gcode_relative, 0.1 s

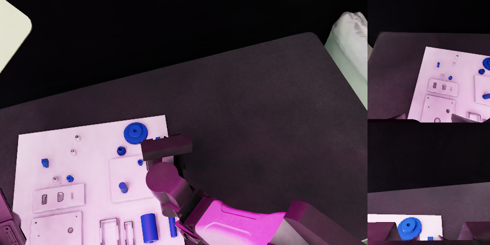R 465 -50 81, 97 -8 -21, -9 -99 -5, 28. L 338 259 221, 73 3 -69, 3 -100 -1, 73. Camera 158 -2 769, 44 -15 -89, -32 -95 1

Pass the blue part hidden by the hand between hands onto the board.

T1 G91 G1 X-0.3 Y-0.1 Z-3.1 A-0.4 B0.3 C0.0 S28.7
